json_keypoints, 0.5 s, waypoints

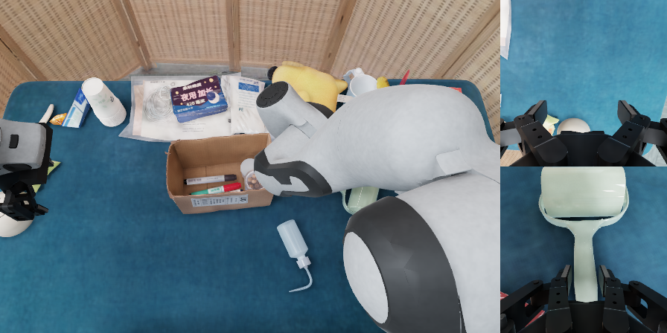R 453 -186 37, -18 -45 -88, -94 35 1, 33. L 335 378 256, 0 0 -100, -99 -13 0, 85. Camera 151 -7 872, 36 0 -93, 3 -100 1
{"right": {"points": [474.5, -132.6, 142.1, 477.8, -195.3, 36.5, 428.2, -176.6, 37.1]}, "left": {"points": [335.5, 378.0, 376.4, 283.3, 371.7, 256.5, 387.3, 385.2, 256.3]}}

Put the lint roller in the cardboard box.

{"right": {"points": [482.6, -127.2, 257.5, 464.9, -175.0, 148.4, 445.4, -172.8, 152.5]}, "left": {"points": [335.0, 379.1, 375.9, 283.4, 371.8, 255.7, 387.5, 385.7, 256.1]}}
